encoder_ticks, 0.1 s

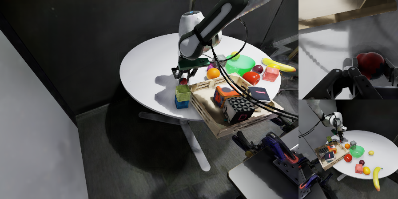R joints 7 49 4 -96 -5 145 34, 660 126 23, 0 0 -100, 33 94 0, 44. Camera 144 540 546, 66 -25 -71, -43 -90 -8
2132,2608,2091,961,1989,3693,2434,44

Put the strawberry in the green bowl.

2121,2555,2094,929,1992,3672,2424,4
